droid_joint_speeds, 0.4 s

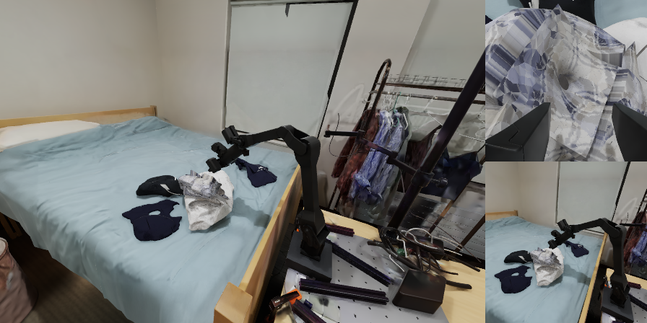R joints -19 109 83 -23 -17 -10, 492 -119 206, 68 7 -73, -2 -99 -11, 36. Camera 77 513 599, 35 -84 -41, -90 -43 9

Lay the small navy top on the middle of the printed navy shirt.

[0.02, 0.01, 0.04, -0.02, 0.02, 0.01, 0.58]
